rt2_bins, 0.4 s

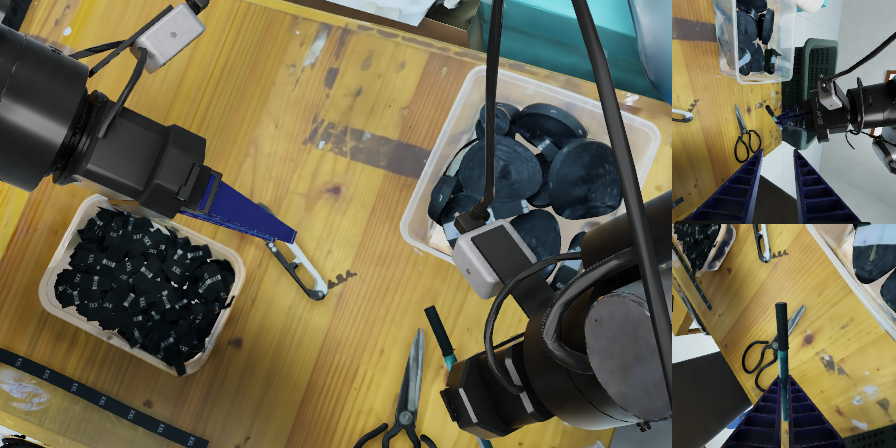R 237 -95 81, -20 49 -85, 66 -57 -49, 8. L 291 58 206, 4 -79 -61, -2 -61 79, 33. Camera 202 -152 857, 16 25 -96, 35 -92 -18

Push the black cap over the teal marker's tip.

0 128 107 104 70 108 132 255 128 128 128 128 128 128 170
